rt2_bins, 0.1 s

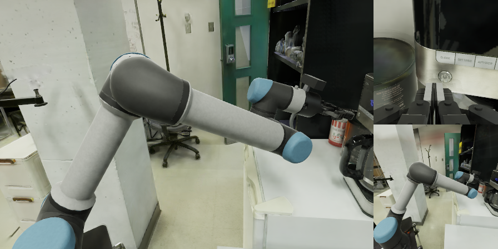R 850 -91 244, 82 -46 -35, -49 -87 0, 1. Camera 150 -454 529, 39 84 -39, 89 -45 -10

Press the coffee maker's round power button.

0 128 128 128 128 128 128 254
